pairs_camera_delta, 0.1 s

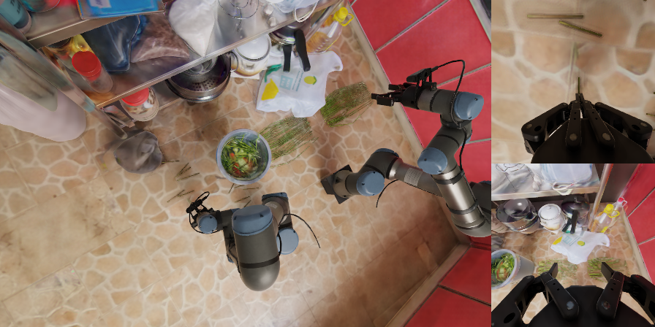R 523 -282 1002, -44 -38 81, 85 -45 26, 88. L -227 273 1342, -24 8 97, 77 -59 24, 3. Camera 1404, 24 -8 -97

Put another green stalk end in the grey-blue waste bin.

L: position x=+7 y=-11 z=-18 grip=-1
